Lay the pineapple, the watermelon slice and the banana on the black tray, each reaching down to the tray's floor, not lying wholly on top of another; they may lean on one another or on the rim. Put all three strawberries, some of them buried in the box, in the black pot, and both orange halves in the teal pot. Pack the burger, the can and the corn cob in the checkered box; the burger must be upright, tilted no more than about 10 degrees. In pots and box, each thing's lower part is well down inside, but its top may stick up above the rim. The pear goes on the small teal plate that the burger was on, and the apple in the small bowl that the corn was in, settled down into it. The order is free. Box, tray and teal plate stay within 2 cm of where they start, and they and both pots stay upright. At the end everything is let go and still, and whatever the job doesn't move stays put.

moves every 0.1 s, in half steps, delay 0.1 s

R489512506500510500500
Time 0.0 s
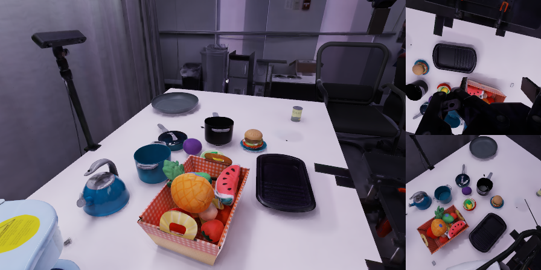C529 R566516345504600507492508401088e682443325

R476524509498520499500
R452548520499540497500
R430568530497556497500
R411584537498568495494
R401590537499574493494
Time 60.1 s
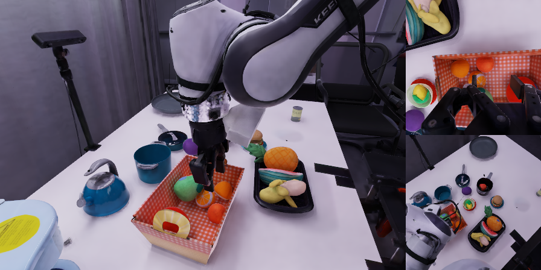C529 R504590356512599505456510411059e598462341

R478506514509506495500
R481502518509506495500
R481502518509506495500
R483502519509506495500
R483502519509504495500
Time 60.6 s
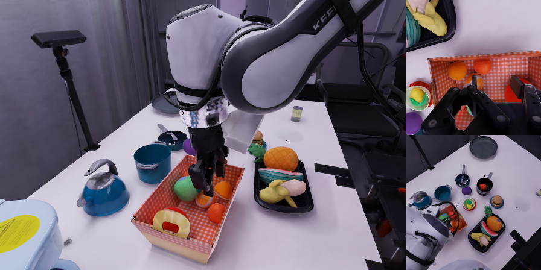C529 R504591354513599506455511412059e596463340

R480502515508504497500
R480500511505502498500
R482496507
R488494503
R493494501
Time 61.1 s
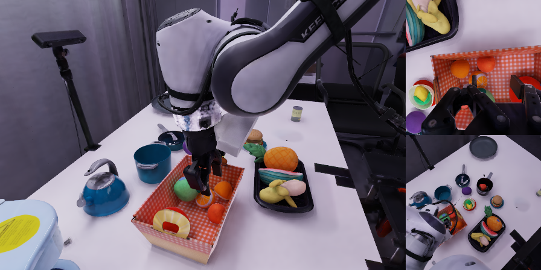C529 R502592357516598509453515413059e594466341

R500496500
R503498499
R505498498
R505498498
R505498498
R505498498
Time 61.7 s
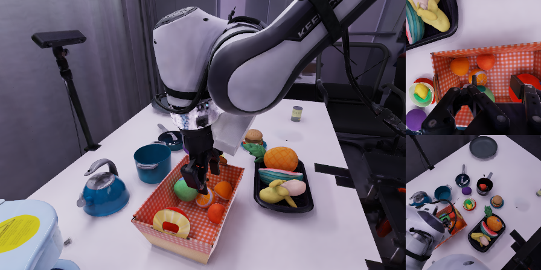C529 R501592357516598509453515413059e594466341

R505498498
R504500500
R504500500
R504500500
R504500500
R504498500
R503498499
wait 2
R504512502
R505526502
R507556505
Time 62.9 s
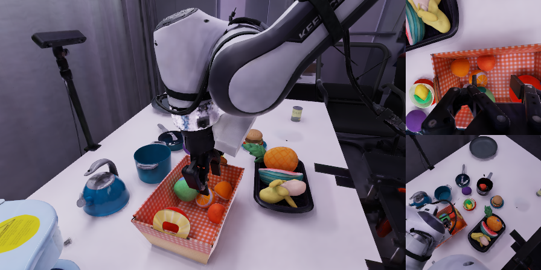C529 R502592357516598509454516413059e594467340

R505580509
R500596511
R499606513
R495598511
R493586510
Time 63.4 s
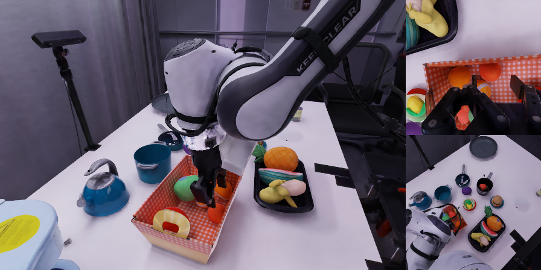C529 R506604358517598509454516413059e591470341

R492576509
R492570509499500506500
R490558509499500506500
R490548509
R489534506
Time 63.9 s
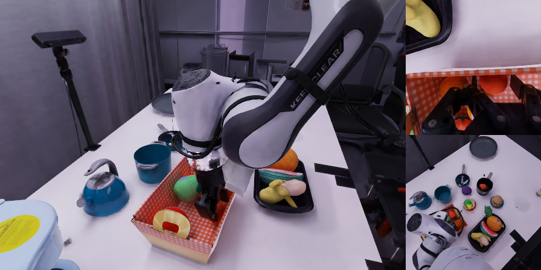C529 R507616358517598509454516413059e587475341

R487524505
R487516505
R485514504
R487514505
R489514506
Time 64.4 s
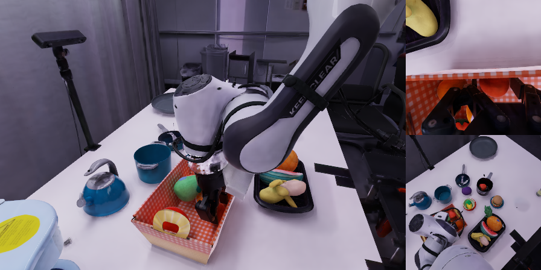C529 R507618359516598509454516413059e587476342

R490510502501500503460
R492502499500500500460
R493498497500500500460
R493496497500500500460
R495496498500502500461
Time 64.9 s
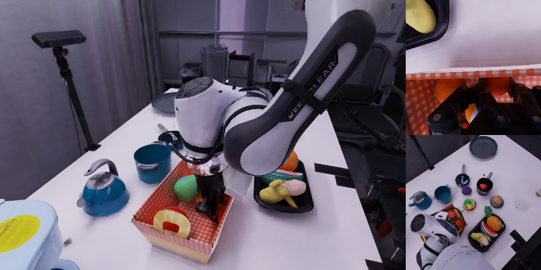C529 R506619359515598509454515413040e586477342

R495496498500502500461
R495496498500502500461
R495496498
R496498498
hold
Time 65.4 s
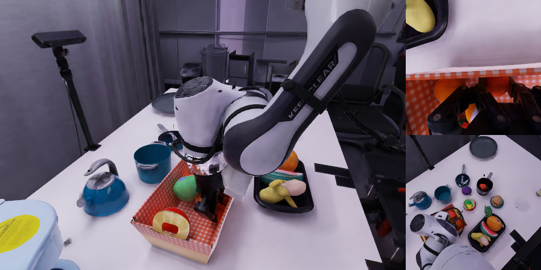C529 R506619359514599509453515413040e586477342

hold
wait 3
R501492494
R497486488
R492480479
R488476473
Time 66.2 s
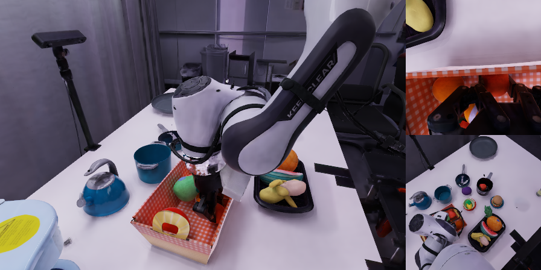C529 R505618358515599509453515413040e586477342

R490456474
R493436475
R500400485500502500490
R506368492497506501490
R512340516496510500490
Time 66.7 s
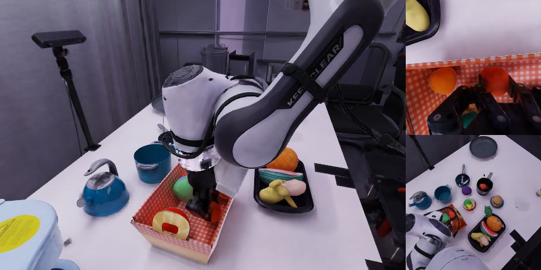C529 R502611355515599509453515413040e588475341

R521326536493512501490
R531346575490516502490
R537372606488514501490
R542420632487512501490
R542456647487512501490
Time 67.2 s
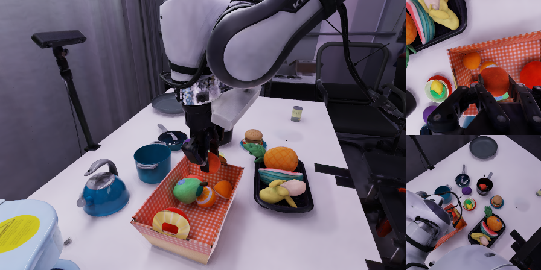C529 R502583368514599507445513418040e597463345

R536482651487512501490
R530494651486510502490
R520496649486510502490
R513498648486510502490
R509500648486510502490
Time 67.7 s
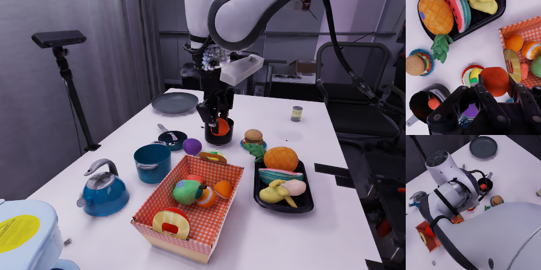C529 R510578401514599501437509423040e601463356

R505502648488510503490
R501504642488508503490
R496504634488508503490
R492512621488506503490
R489518613490504502490
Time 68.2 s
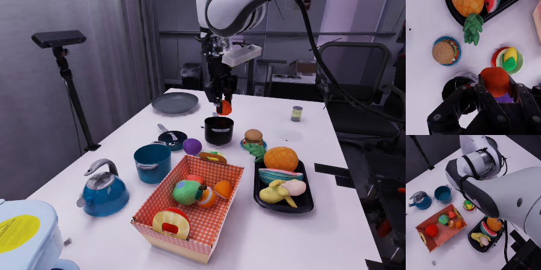C529 R515577431514599494430506429040e599472369

R486536601492504503490
R484550591492504503490
R481580573491504505490
R479602558491504505490
R477608532491502505490
